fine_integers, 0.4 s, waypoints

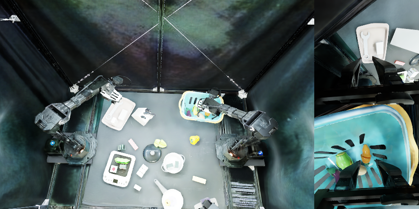R 239 -335 57, 16 -29 -94, -44 -88 19, 47. L 271 282 127, 0 0 -100, -48 -88 0, 32. Camera -242 4 1248, 41 0 -91, 1 -100 1
23939,-33519,5715,28045,-6293,3236,4692,27115,28151,12747,30409,-7829,47,3189

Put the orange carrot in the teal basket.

24345,-33181,15416,28106,-6224,3530,4784,27110,28161,12723,30418,-7810,59,3166
